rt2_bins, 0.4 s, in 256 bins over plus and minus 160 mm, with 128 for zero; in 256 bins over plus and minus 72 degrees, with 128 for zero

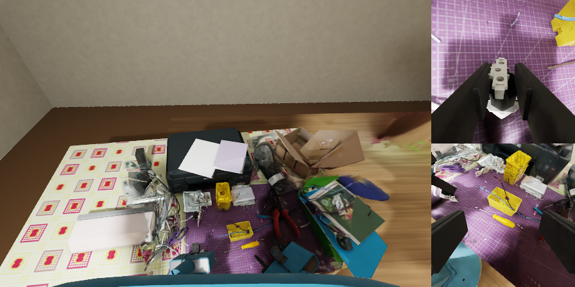R 326 -176 179, 68 41 -61, 62 -77 17, 72. L 366 52 39, 53 -25 -81, -3 -96 27, 22. Base. Camera 60 1 933, 73 -1 -68, -1 -100 0

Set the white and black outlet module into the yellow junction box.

0 126 128 126 128 128 129 0 129 129 157 122 137 133 197 128 128 128
